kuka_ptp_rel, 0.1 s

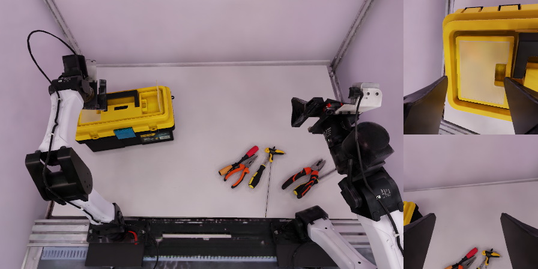R joints 19 37 66 -29 13 13, 233 -256 426, 99 11 -1, 11 -97 -21, 89. L joints 10 94 87 -49 -13 10, 382 418 211, 51 31 -80, 15 -95 -27, 74. Camera -172 -7 975, 50 3 -87, 1 -100 -3

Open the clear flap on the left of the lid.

L: PTP_REL {A1 0.18, A2 -0.10, A3 -0.99, A4 0.93, A5 0.11, A6 0.15}
L: GRIP(74.4)
